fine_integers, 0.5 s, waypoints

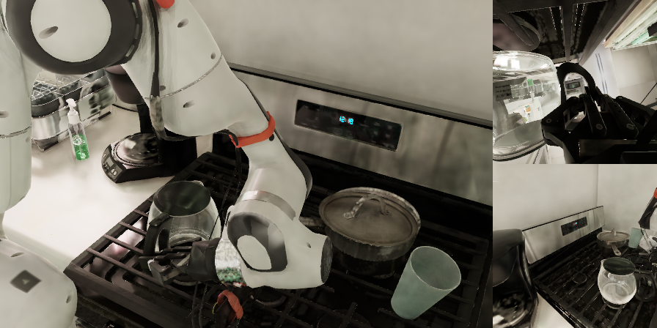R 284 3 124, -12 93 -34, -98 -6 20, 15. Camera -208 -478 778, 72 41 -55, 49 -87 0
28355,339,12371,-14551,15760,12265,1496

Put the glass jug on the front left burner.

29014,433,11900,-14427,15886,12074,43
